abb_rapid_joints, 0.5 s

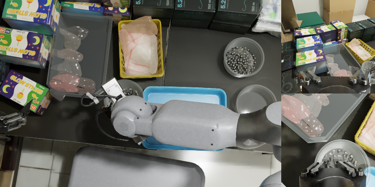R joints -6 74 -76 93 103 -32 49, 346 108 23, 22 24 -95, 71 -71 -1, 14. L joints 121 -71 -71 -137 -26 30 31, 292 328 269, 77 -21 -60, -27 -96 -1, 88. Camera 157 -4 1268, 18 3 -98, 17 -98 0
T_ROB_R: MoveAbsJ [-5.8,74.2,-76.1,92.8,102.7,-31.7,49.4], vmax, fine, tool0;
T_ROB_R: g_MoveTo 13.6;
T_ROB_L: MoveAbsJ [120.5,-70.6,-70.6,-136.9,-26.3,30.5,30.7], vmax, fine, tool0;
T_ROB_L: g_MoveTo 87.8;

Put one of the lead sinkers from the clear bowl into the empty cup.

T_ROB_R: MoveAbsJ [-4.2,75.5,-79.2,90.8,103.4,-29.4,47.6], vmax, fine, tool0;
T_ROB_R: g_MoveTo 13.2;
